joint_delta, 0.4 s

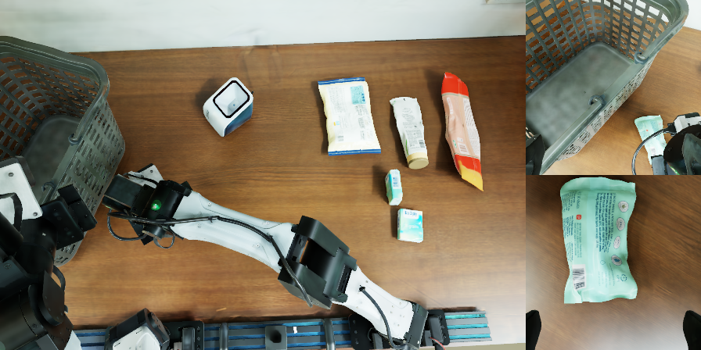R joints 65 136 122 -58 11 32, 258 224 98, 31 19 -93, 52 -86 -1, 90. L joints 28 49 80 -69 6 4, 199 339 375, 73 29 -62, 37 -93 0, 89. Camera 15 30 919, 36 -2 -93, -5 -100 0

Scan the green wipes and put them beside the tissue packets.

R504552549508513492501 L500500500500500500501
